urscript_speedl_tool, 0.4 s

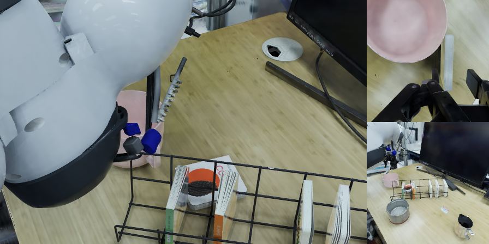R -107 584 801, -42 91 -5, -85 -37 39, 40. Camera 710, 0 67 74, 100 0 0

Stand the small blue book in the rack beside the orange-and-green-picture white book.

speedl(in_tool([-0.008, 0.002, 0.035, 0.00, 0.00, 0.00]), a=5)
rq_move(137)
